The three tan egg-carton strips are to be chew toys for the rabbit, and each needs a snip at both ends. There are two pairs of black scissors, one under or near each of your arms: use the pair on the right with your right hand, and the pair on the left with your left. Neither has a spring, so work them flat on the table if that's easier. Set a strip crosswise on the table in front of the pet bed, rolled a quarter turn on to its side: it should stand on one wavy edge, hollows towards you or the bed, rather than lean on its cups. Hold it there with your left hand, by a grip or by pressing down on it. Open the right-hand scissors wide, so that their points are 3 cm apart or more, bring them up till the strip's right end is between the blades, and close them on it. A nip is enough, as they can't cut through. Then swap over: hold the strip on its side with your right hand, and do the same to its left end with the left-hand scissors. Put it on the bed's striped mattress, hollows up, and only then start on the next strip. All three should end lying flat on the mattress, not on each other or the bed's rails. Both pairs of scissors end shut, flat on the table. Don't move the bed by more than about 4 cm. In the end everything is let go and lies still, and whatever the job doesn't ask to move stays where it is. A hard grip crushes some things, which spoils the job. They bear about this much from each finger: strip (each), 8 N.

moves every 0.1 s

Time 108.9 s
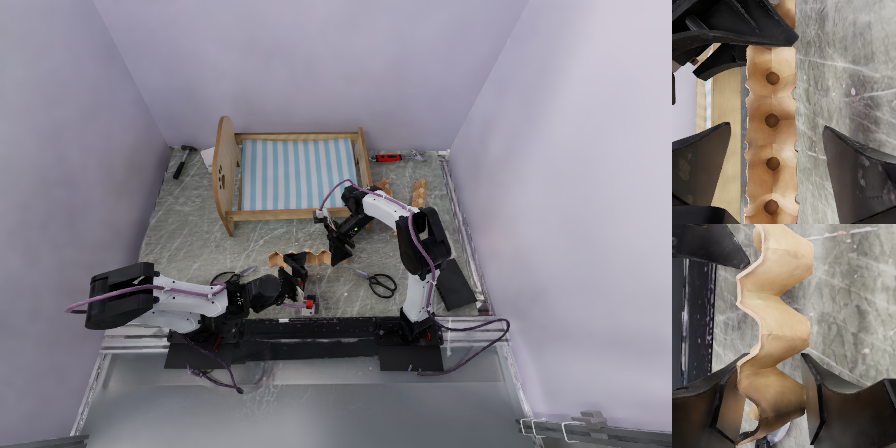C559 R506727350433559456486549586042 L491720340574533558501587450080

L513502518499504498500
L514495512500505495500
L516487510502505492500
L516486510502504492500
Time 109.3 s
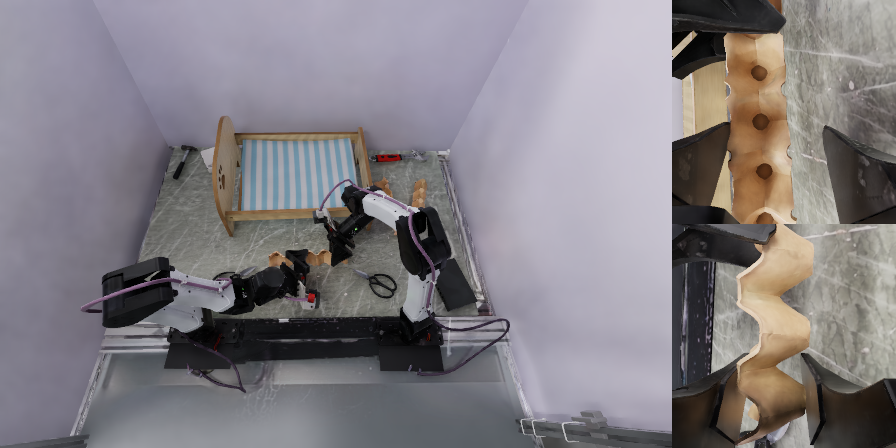C559 R506727350433560456486549586042 L491725344574536557498585448080

L515487511502503493500
L513487511502503493500
L513487510502503493500
L513487510502503493500
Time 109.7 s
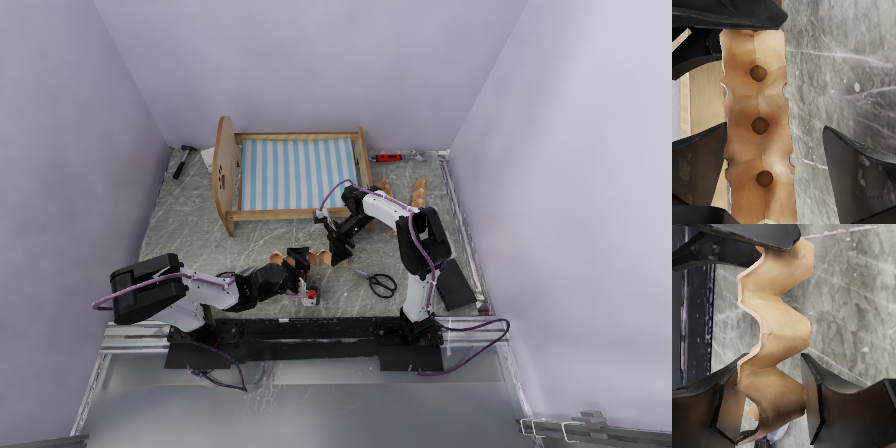C559 R506727350433560456486549586042 L491726347575536556498585448080

L513487510502502494500
L513486508502502494500
L512484506502502494500
L512483504503502494500
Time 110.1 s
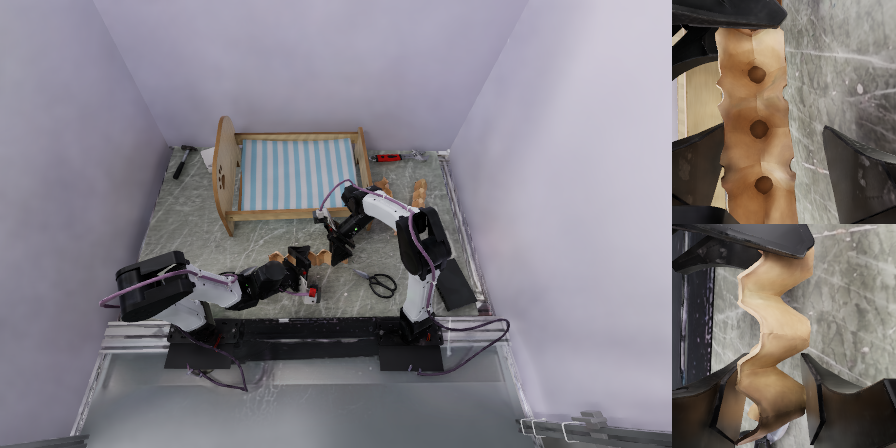C559 R506727350433560456486548586042 L492727348575536555498585448080

L511483504503502494500
L511483504503502494500
L510484504502501494500
L509485504502501495500
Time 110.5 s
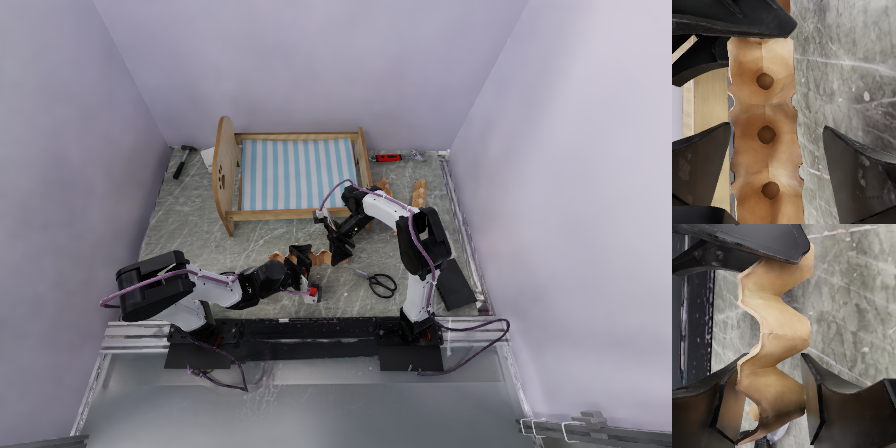C559 R506727350433560456486548586042 L494725349577533555500586449080

L506490502501500496500
L502495501
hold
hold
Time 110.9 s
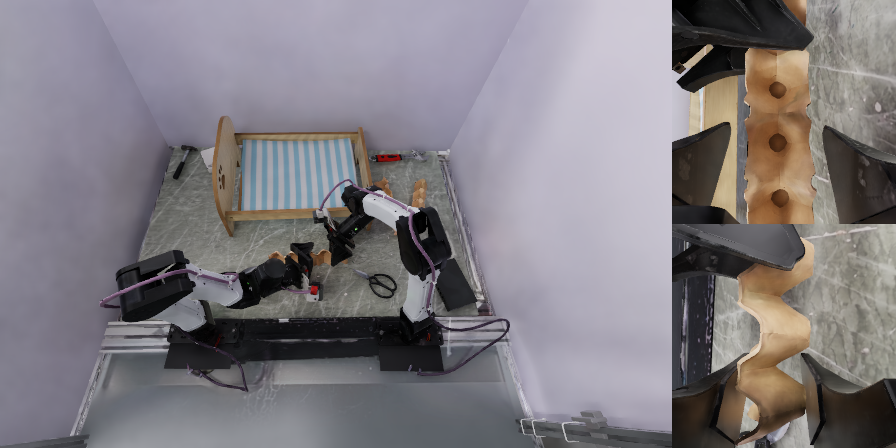C559 R506727350433559456486549586042 L495723350578531555502586450080

hold
L499501500500500500468
L499501500500500500468
L499501500500500500478
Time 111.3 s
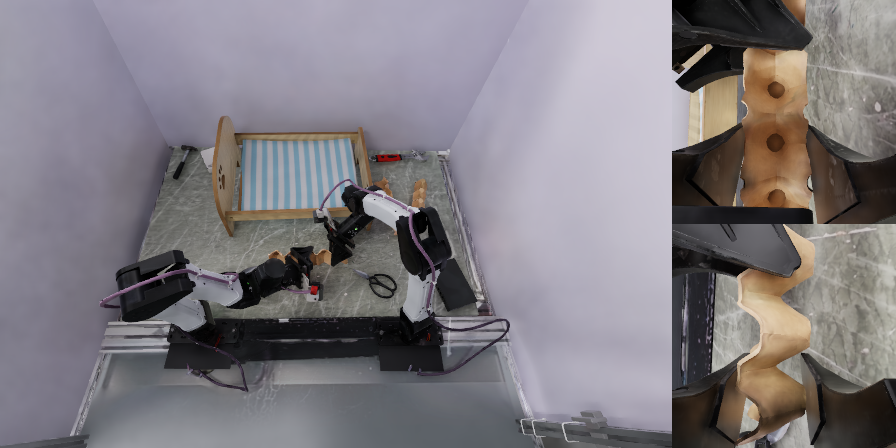C559 R506727350433559456486549586043 L495723350578531555502586450051

hold
hold
hold
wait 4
R500500499500500499524
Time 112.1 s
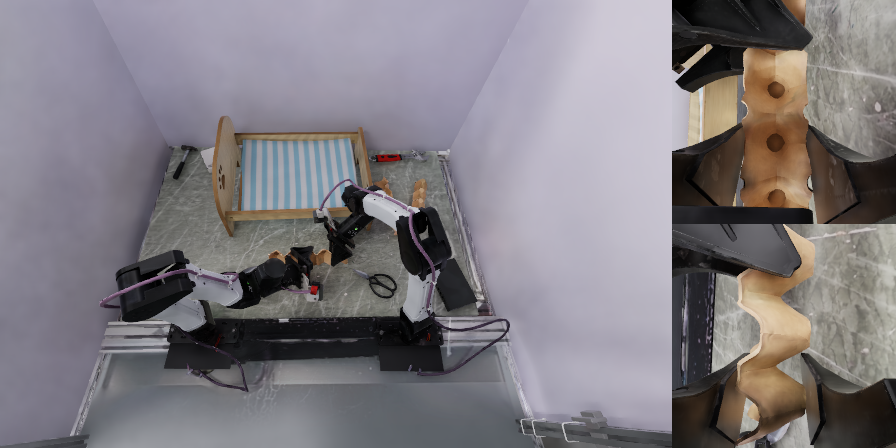C559 R506727350433559456486549586045 L495723350578530555502586450051

R500500499500500499524
R500500499500500499518
L499504498
L498505498
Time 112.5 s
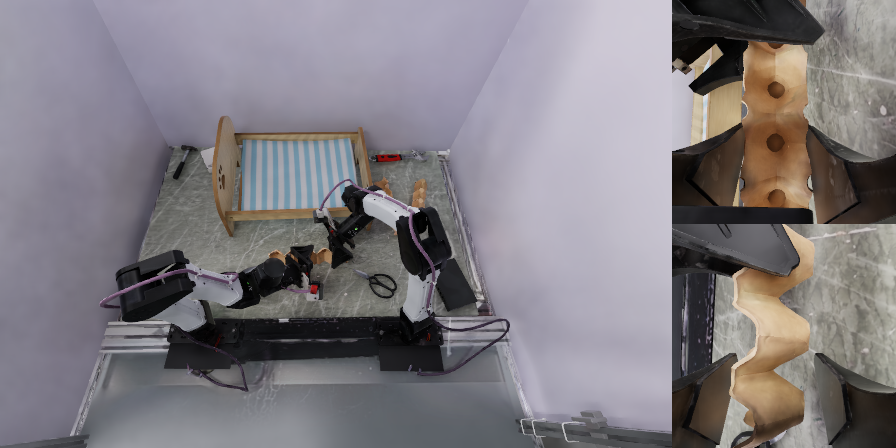C559 R506727350433559456486549586066 L495722350578529556503587450051

L498505498
L498505498
R500491506 L498505498
R500481512 L498505499
R500468518 L498504499
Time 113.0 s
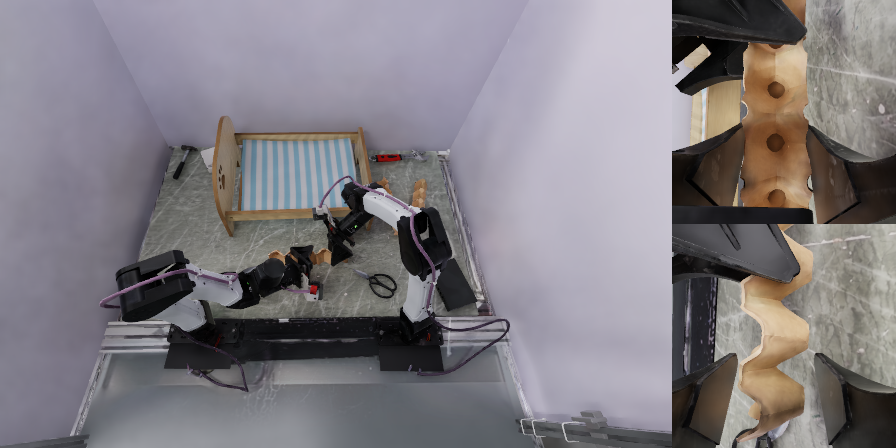C559 R505723352432559457486547587066 L495722350578529555503587450051

R502463521 L499504500
R506474513497500498500 L499503499
R521490505501504496500 L499502500
R533503497505507495500
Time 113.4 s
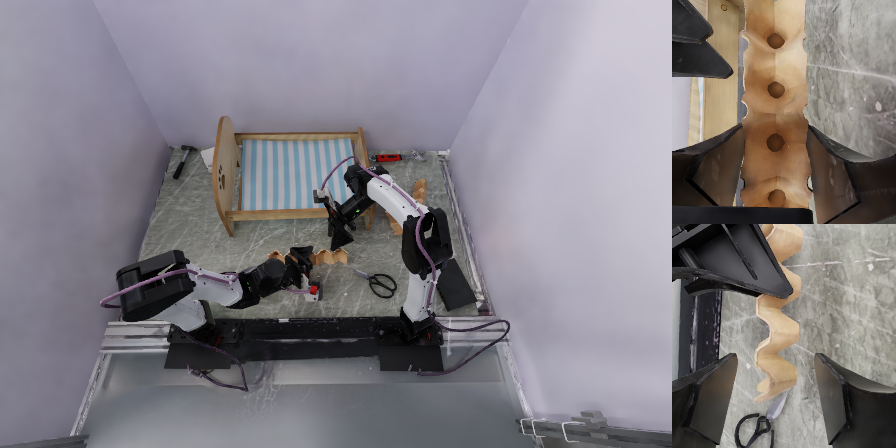C559 R505712358430560461487543589066 L495723350578530555502586450051

R544506495512510494500 L500492509498496498500
R547501499519511495500 L501483518496493495500
R544499504521511496500 L503472528493489492500
R540503507519510496500 L506457537492486487500
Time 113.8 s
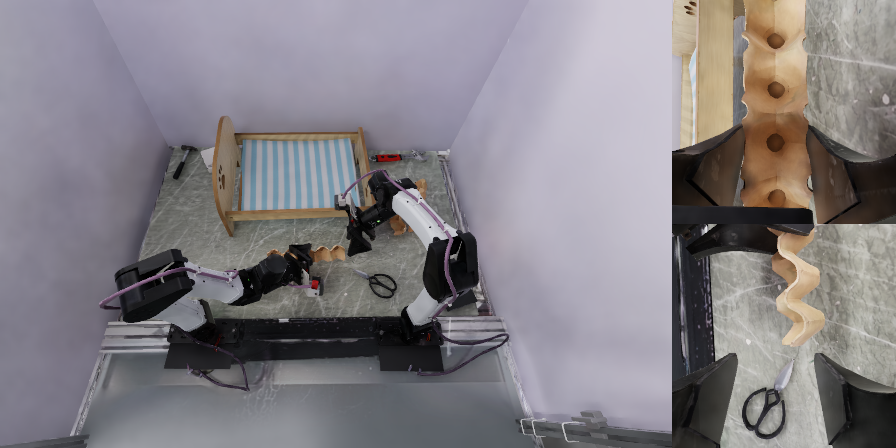C559 R520709355428566480500529596066 L494722354574533558504584446051

R535509507515509495500 L508452536493486485500
R535510507514508495500 L506455534492486485500
R536508506515507495500 L504461533490485487500
R535505506515506495500 L503462533490485487500
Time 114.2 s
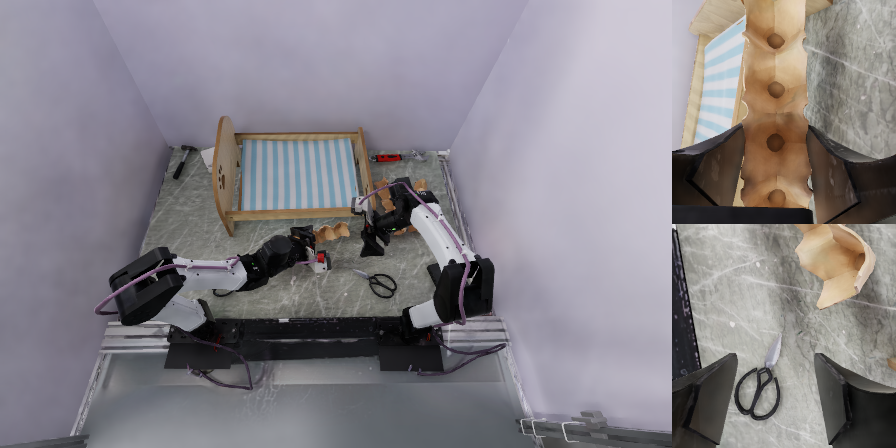C559 R529709355428569494510518598066 L495713363570530565519580443051

R531505505513505496500 L502460536490484487500
R526506505511503496500 L502462537490484487500
R523508504509503496500 L501467535490484488500
R516510504506501496500 L501470537490484488500
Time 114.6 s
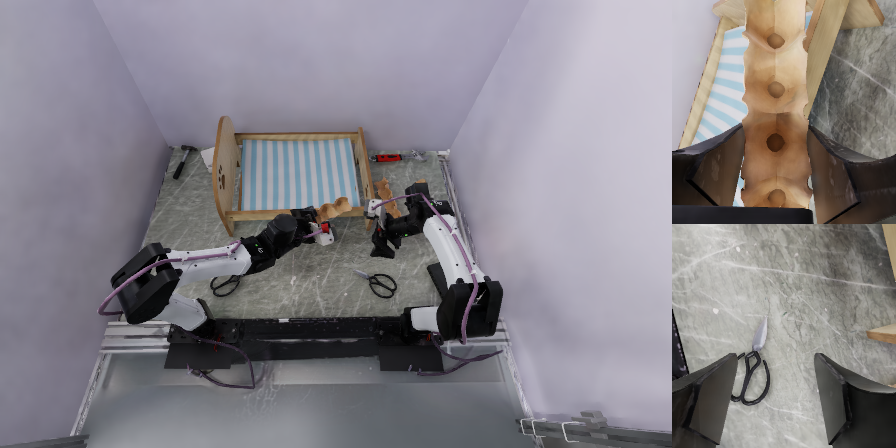C559 R537707355429570509517505598066 L497700375563527573538571441051

R510510504504500496500 L501471538489484488500
R506510505502499497500 L500471538490484488500
R505511505501499497500 L501471541490484488500
R505511504500499497500 L501474542490484488500
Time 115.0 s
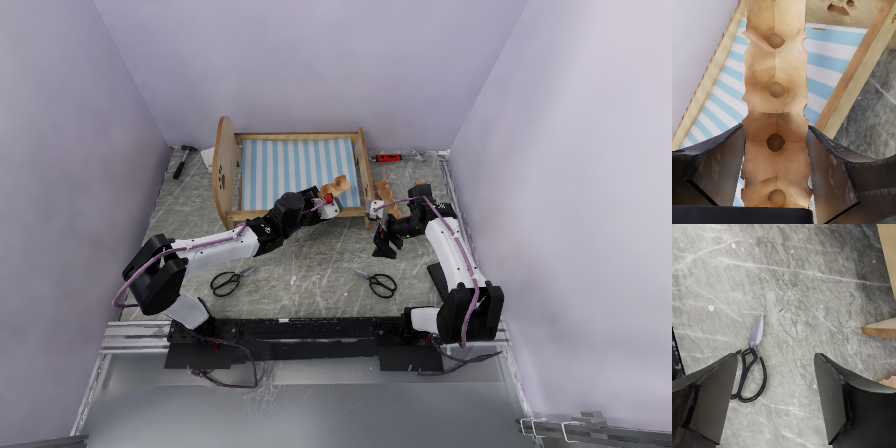C559 R538707355429570511517502599066 L498693387554529579553562441051

R505511504 L501476544490484488500
R504510503 L500482546491484488500
R503509503 L500487546492485489500
R501506502 L501491548492486489500
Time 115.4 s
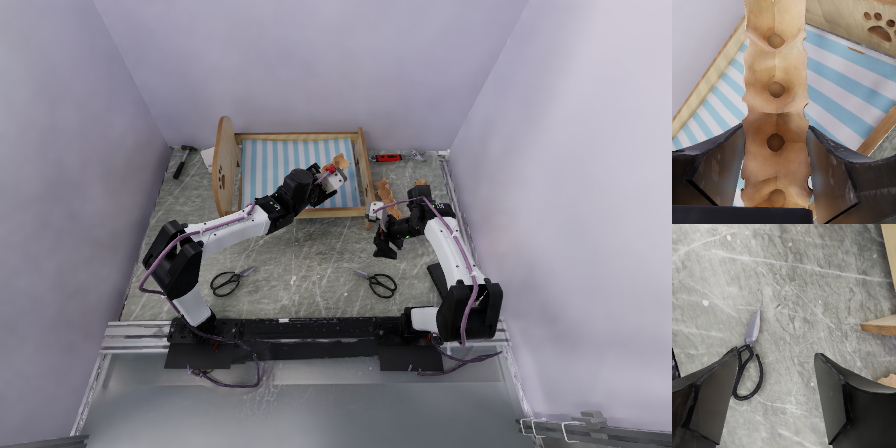C559 R539709356431571510516502599066 L498690401545532583565552445051

R501503501 L500492536494489491500
L500495536495489490500
L501497536495489490500
L504497545495487489500
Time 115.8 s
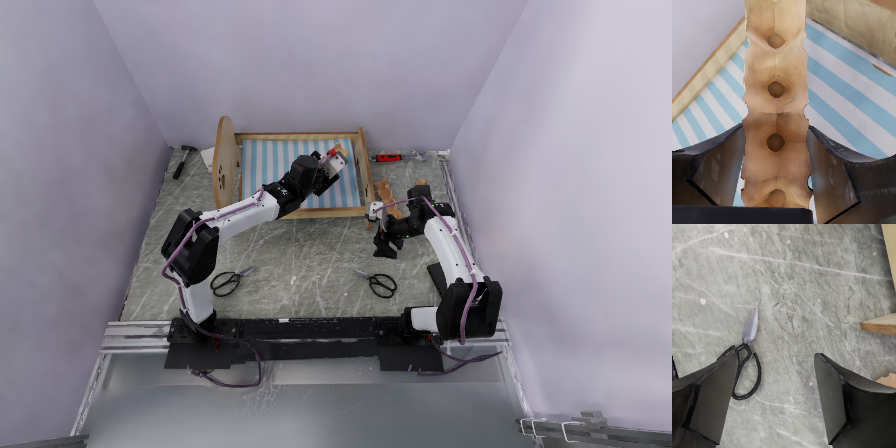C559 R540709357431572510516502599066 L499692412539535585573544448051

L501496535496489491500
L499499532494486489500
L499499530492483486500
L501497531491479483500
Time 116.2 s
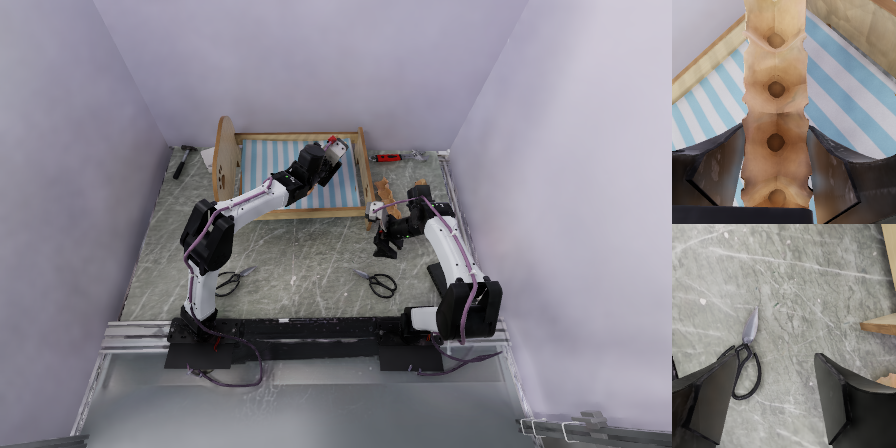C559 R540709357431572510516502599066 L501695422532539586582534454051

L498501529490476482500
L494505519488475483500
L494504514488475483500
L493503510487474483500
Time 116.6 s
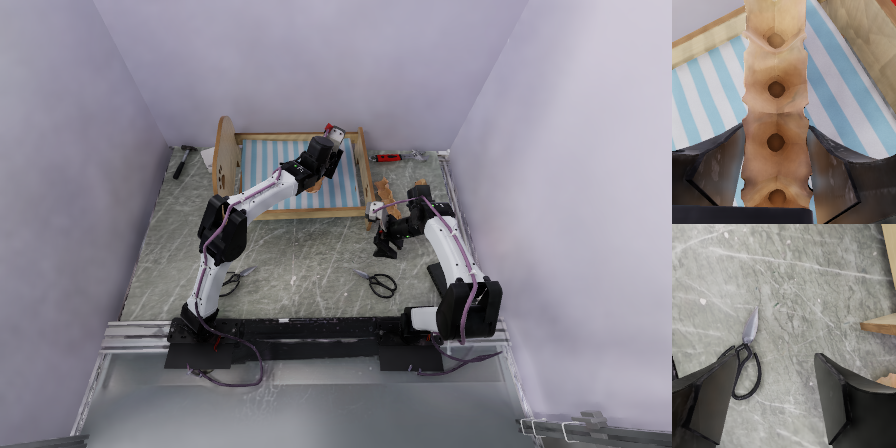C559 R540709357431572510516502599066 L501698428521544587593519467051

L492504509487474483500
L492511508487474483500
L490518506487475485500
L490526504490479489500
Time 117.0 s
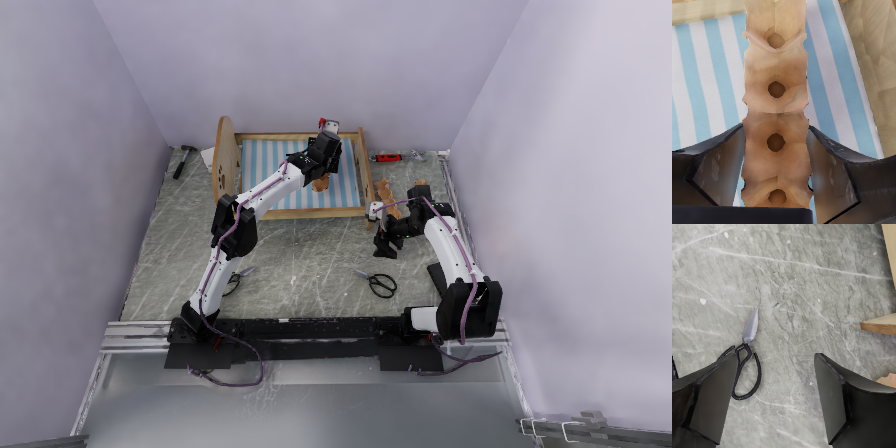C559 R540709357431572510516502599066 L502703431509553584599500489051

L490526502493484492500
L491521501496488494500
L493512503499491496500
L493511504500493497500
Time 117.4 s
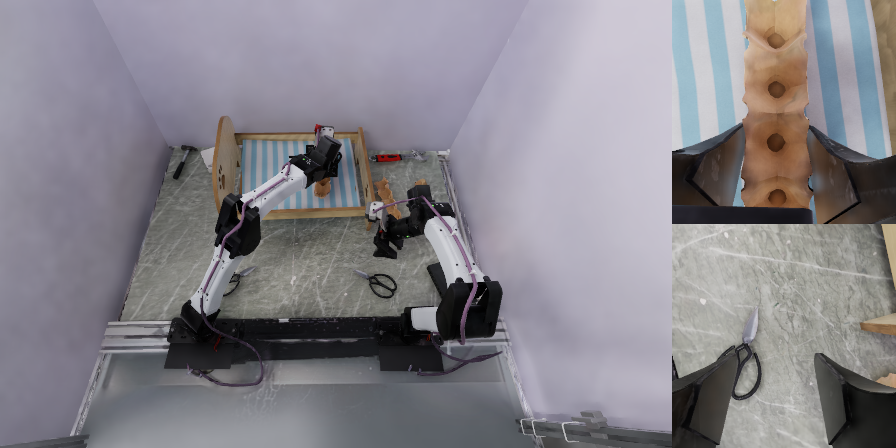C559 R540709357431572510516502599066 L501709431505558581600495497051

L494510505501495498500
L494511505502495499500
L495507506503496498500
L497503508504496498500
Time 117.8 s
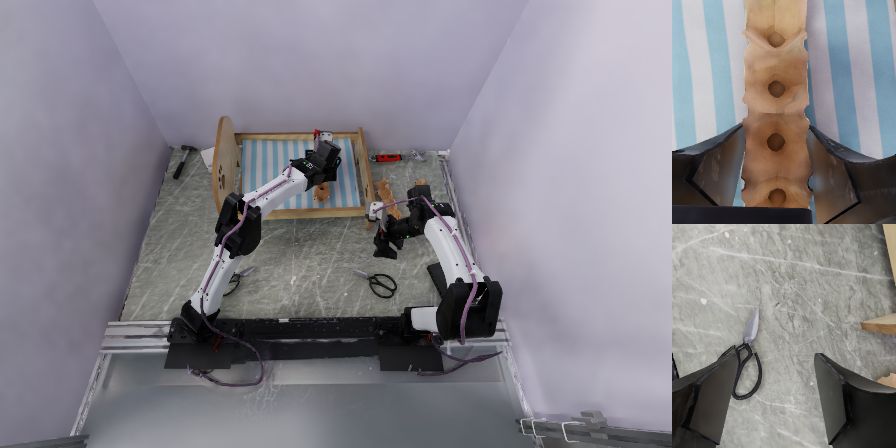C559 R540709356431572510516502599066 L500714430504560580600496499051

L497501508504496498500
L497501507504496498500
L496501507503496498500
L496501505503497498500
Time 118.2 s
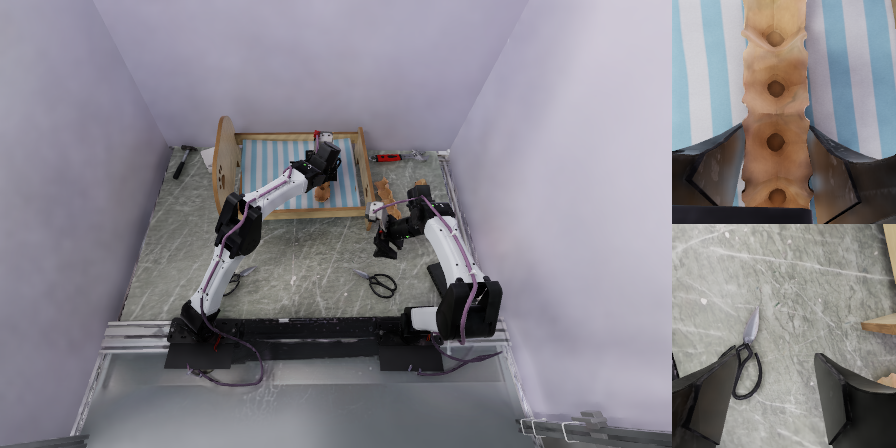C559 R540709356431572510516502599066 L500715431504558581600495499051

L495501504502497499500
L495501503501497499500
L495500502
L495500502
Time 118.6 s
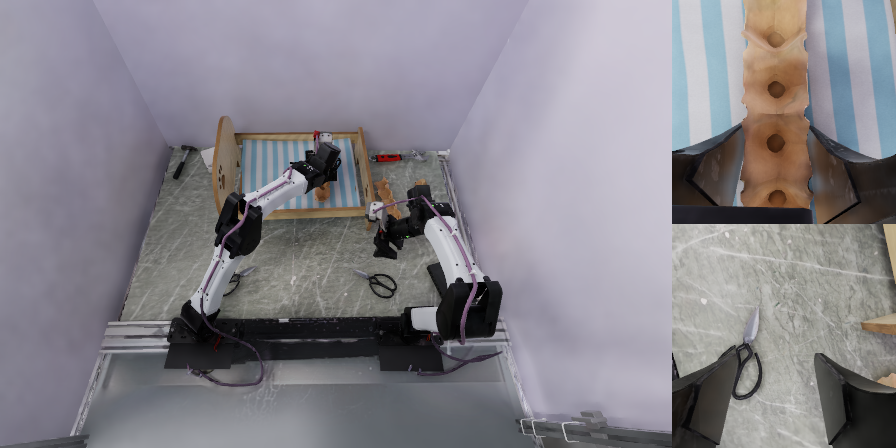C559 R540709356431572510516502599066 L500715431504557582600494500051

L496500502
L496500502
L496500501
L497500501
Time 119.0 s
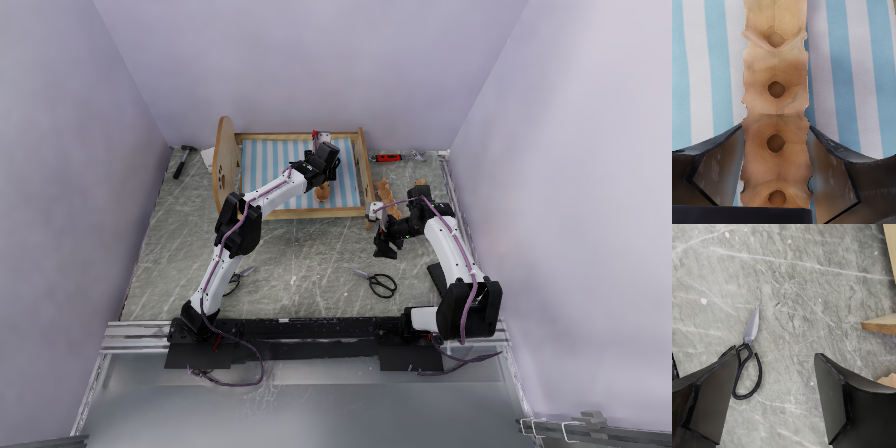C559 R540709356431572510516502599066 L500716432503557582600493501051

hold
hold
hold
hold
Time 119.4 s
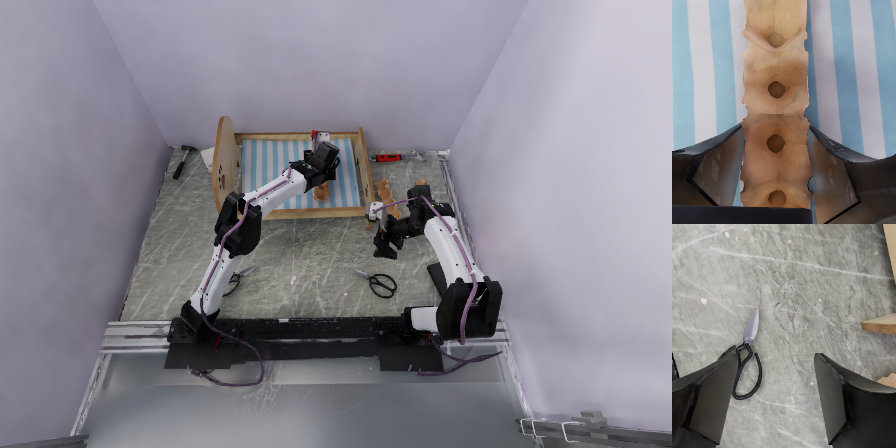C559 R540709356431572510516502599066 L499716432502557582600494502051

hold
hold
R505501507500505500515 L501499499500501500515
R510502514500509500515 L501499499500501500515
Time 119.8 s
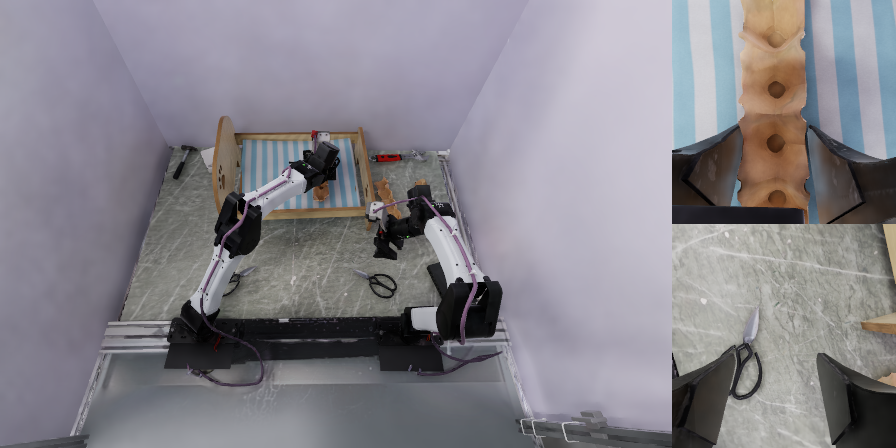C559 R540710357431572511518502598075 L499716432502557582600494502060

R519504525500517500510 L501499499500501500512
R524505534501523500500
R528507541501527499500 L501487498
R531509544501529499500 L501475497
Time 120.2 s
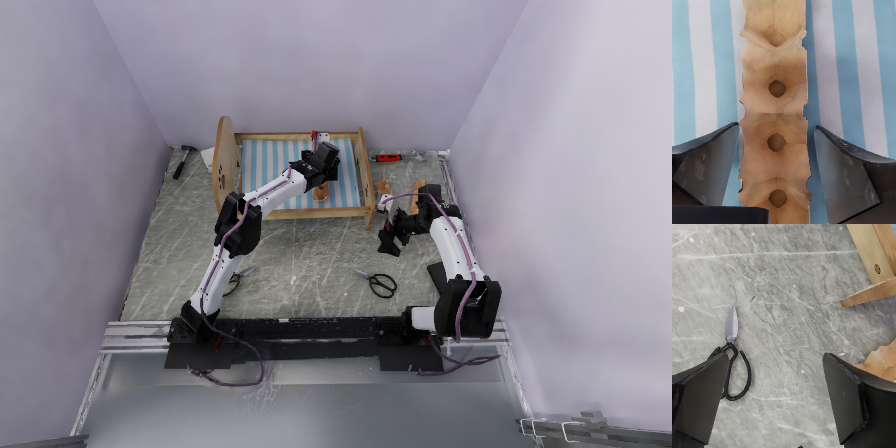C559 R546710362433571522534503594081 L499716432502558582600494502066

R532509546501529498500 L502459495
R533509546501529497500 L503443497
R526506537501523497500 L503448498503500498500
R525505536502523497500 L502458485
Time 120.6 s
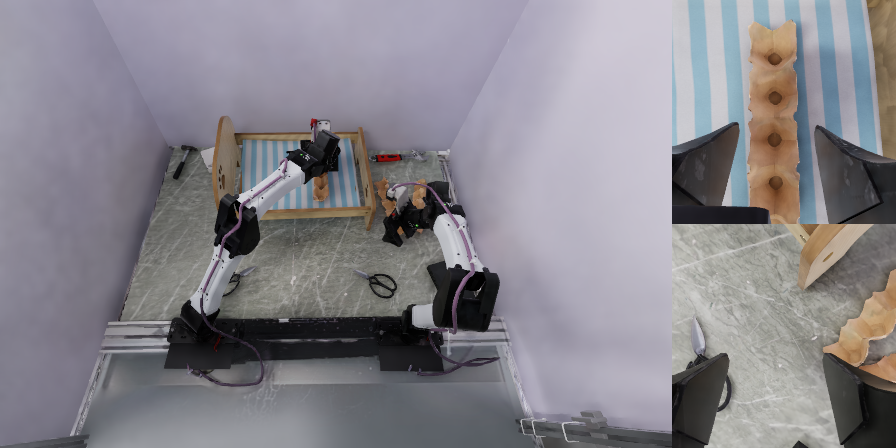C559 R554713373441571538558505581081 L499703432502556583600493502066

R527504537502523497500 L500471471
R526504535502522497500 L501474467
R527505535502522497500 L499468458501504499500
R528503537503523496500 L495463456503508497500
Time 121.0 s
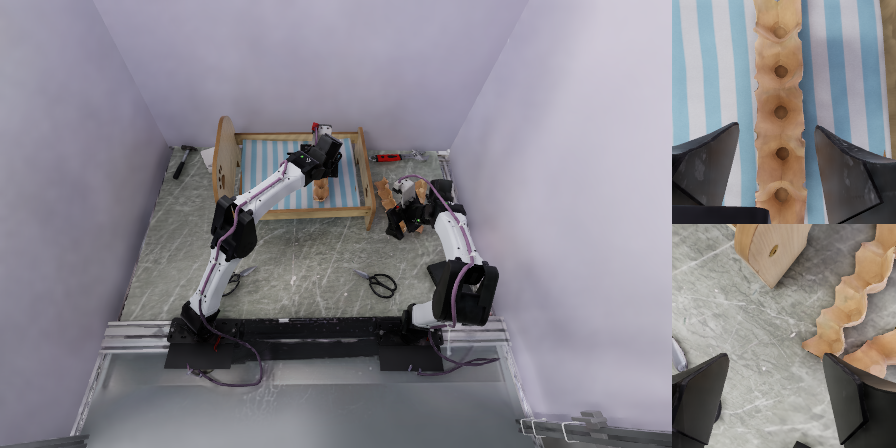C559 R560715380449572546572506570081 L497704422500562579600499501066

R528501537503523496500 L490466456504509497500
R531501540503525496500 L491467463505514495500
R533500543504526496500 L493474467506519495500
R531496542506524496500 L497482471504521496500
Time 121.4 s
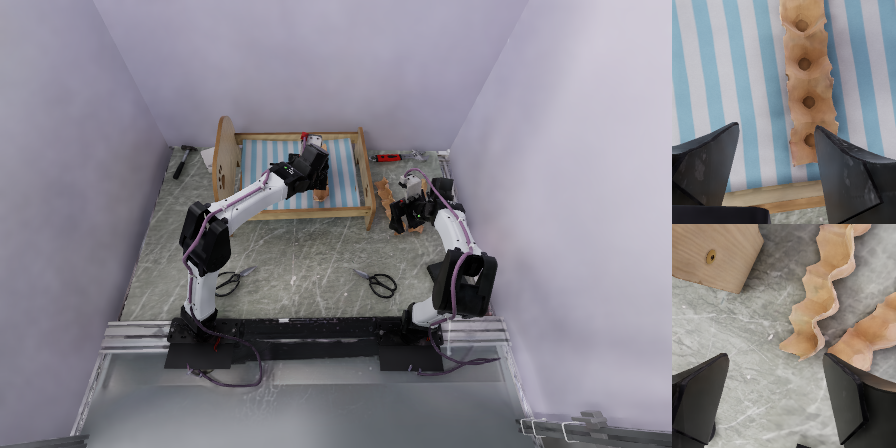C559 R566720386459575552584508554081 L489701408506563577600501492066

R532492545507525496500 L495485472504522496500
R534488548508525495500 L494484473504524496500
R532486547508524495500 L492486476504522496500
R534488547508525495500 L490484475504522496500
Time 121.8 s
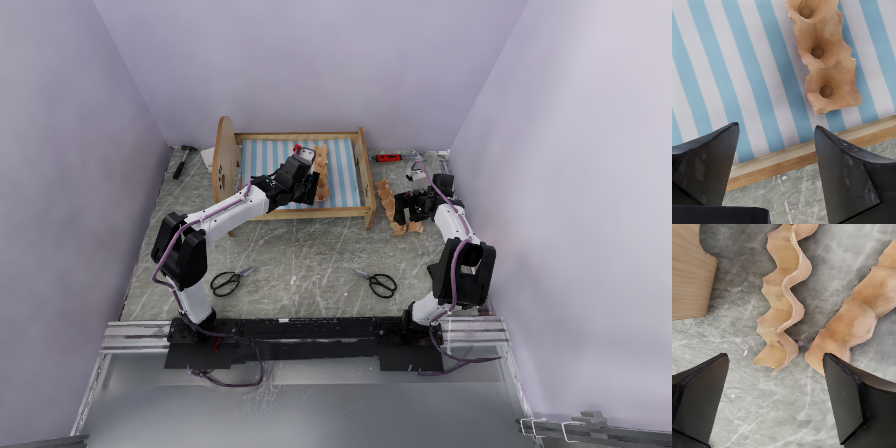C559 R571721393469576558592507540081 L484703398517566573597501476066

R535489547508526495500 L491484474504524496500
R533488544508524495500 L493488474504522497500
R535487546508525495500 L491489472503523497500
R536487546508526495500 L491490470503524497500
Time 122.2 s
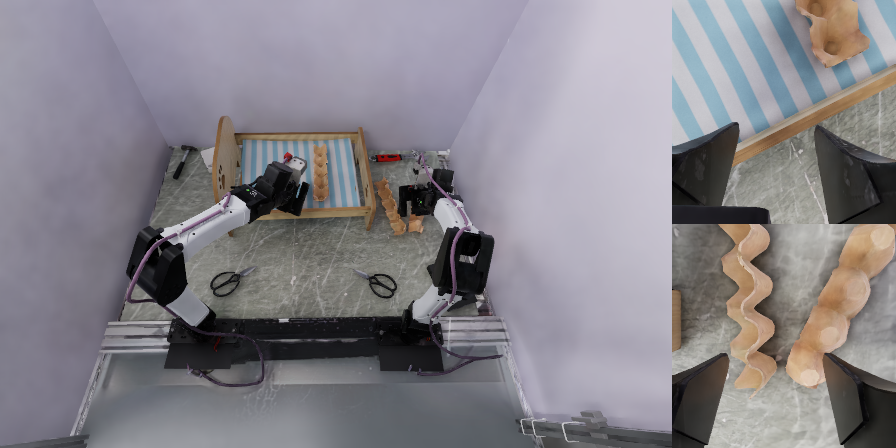C559 R578723401483577562598505520081 L477704388530567568591501459066

R535486544508525495500 L492491472503523497500
R536487544508526495500 L490492470503524498500
R536487544508527495500 L490493468503525498500
R534486542508525495500 L491496469502524499500
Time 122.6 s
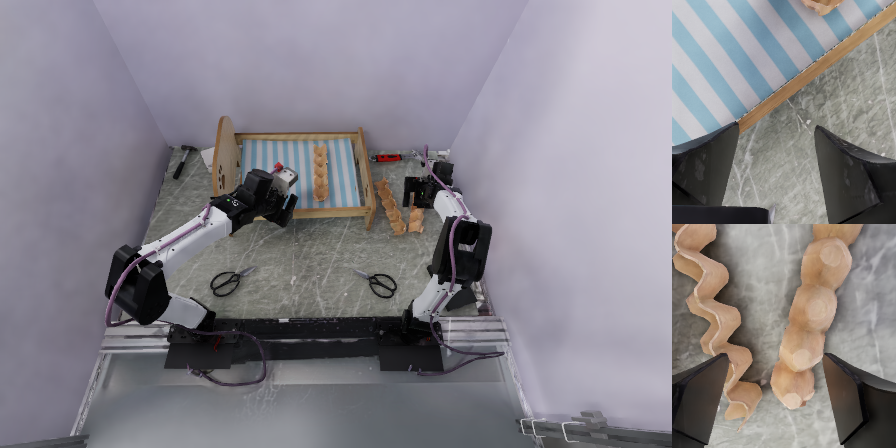C559 R584725409496577563600504501081 L470704379541567562583501444066

R532486539508523495500 L489498465500524499500
R530486535508521495500 L488500463499526500500
R527485531508518495500 L488503464499524500500
R522484526508514495500 L486504460498525500500
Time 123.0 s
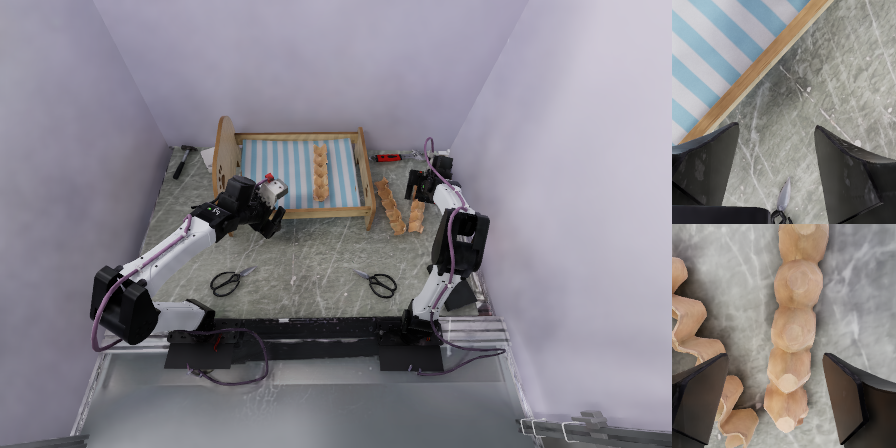C559 R589726414506578563599503487081 L463705370549569554572502431066

R518484521508511495500 L486505458498526500500
R516483519508508495500 L488504460498525500500
R515483519508507495500 L489504461498524500500
R514483519508506495500 L493504463498523499500
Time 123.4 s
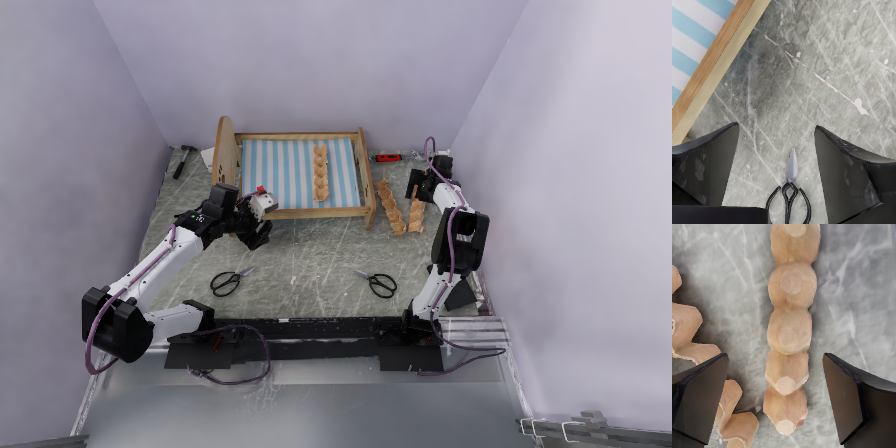C559 R590726415508577563599503483081 L457706361555571544560503420066

R514483519508506495500 L494504466497522499500
R512484517507505495500 L495504469497520498500
R509489511505504497500 L499502475498516498500
R505496505502502498500 L500501477498514497500
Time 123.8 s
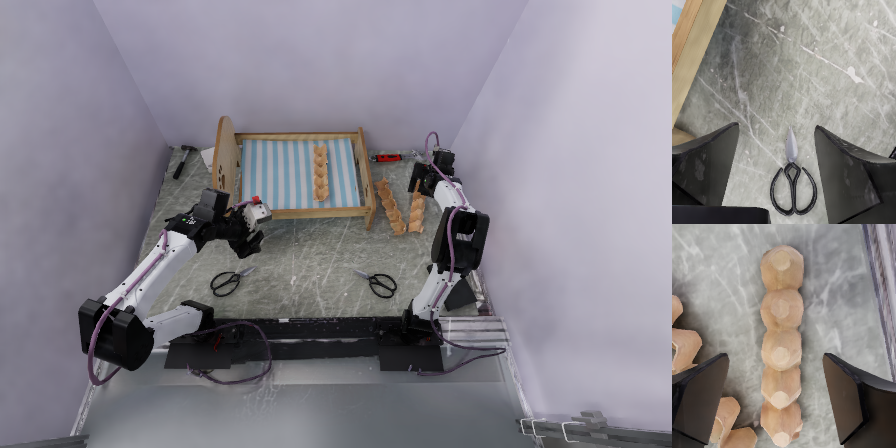C559 R593721419514573567598500479081 L453708355558573536550503414066

R502501501 L502500479498513497500
R500502499 L502499482498512496500
R499502499 L502500483498511496500
L503499483498510496500
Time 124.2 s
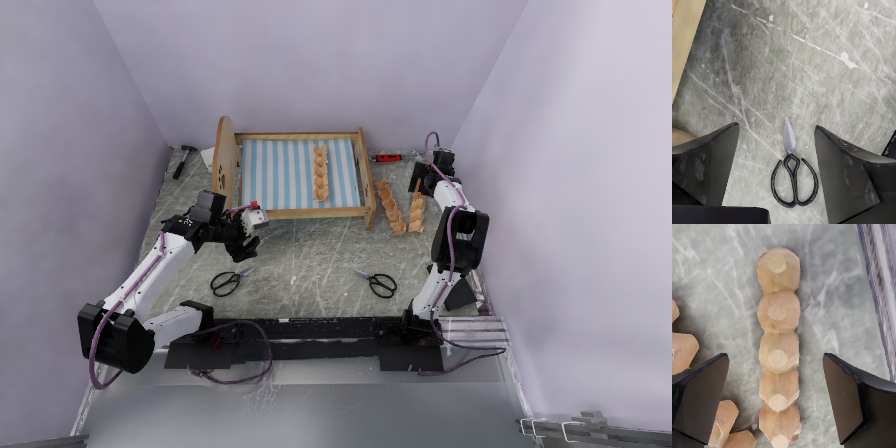C559 R594722420515573567598500478081 L451709352560574532544503410066

L502499483498510496500
L504498484498509495500
L505498487498508495500
L507497489498507495500
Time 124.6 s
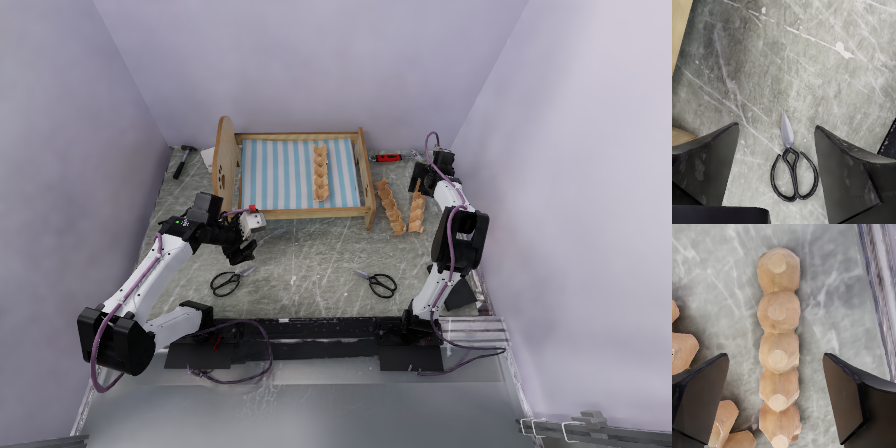C559 R594722420515573567598500478081 L450709349560574529540503408066

L508497491498506495500
L508496492498505495500
L508496492498505495500
L507496493498504495500
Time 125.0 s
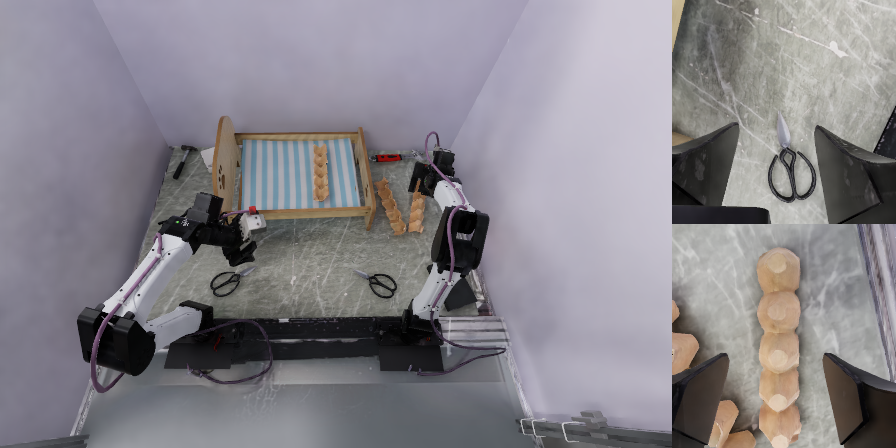C559 R594722420515573567598500478081 L451709348562574526538501407066

L506497495499503496500
L504497498500502497500
L502498499
hold
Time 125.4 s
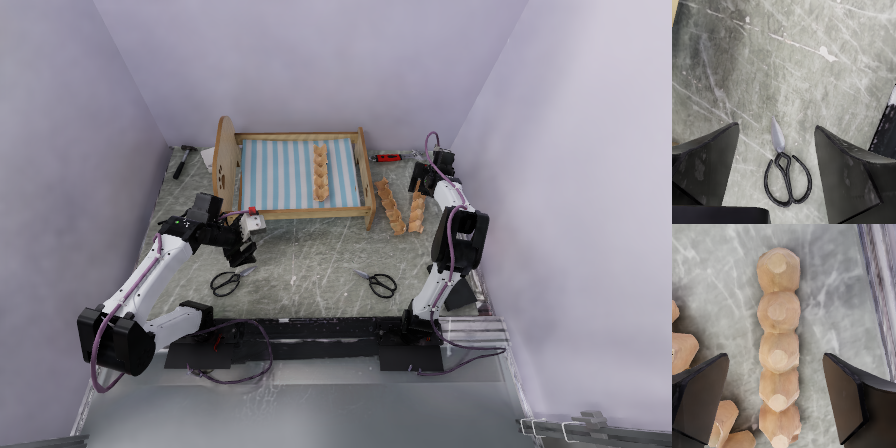C559 R594722420515573567598500478081 L452708347565572524535500406066

hold
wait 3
R502508499
R504517499501501500500
R504527499
